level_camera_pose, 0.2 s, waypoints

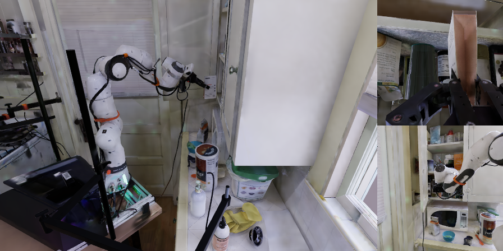R 130 429 1418, 83 53 17, -20 0 98, 18. Camera 892, 0 46 89, 100 0 0
R532607605583553517480500598018

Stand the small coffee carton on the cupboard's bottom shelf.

R544608607583553517480500598018
